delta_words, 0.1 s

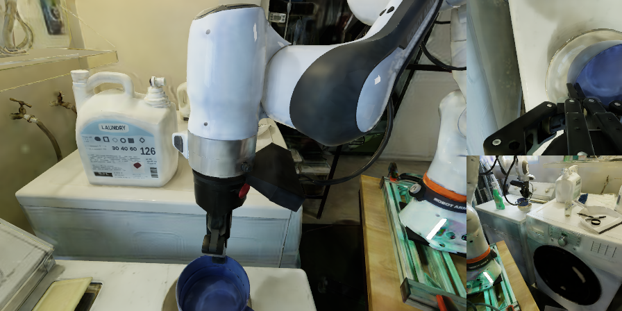R -13 322 245, -1 100 -8, -10 -8 -99, 3. Camera 479, 2 48 88, 100 -3 0

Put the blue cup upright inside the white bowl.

R left 1 down 4 near 1 tipaway 1 close 3
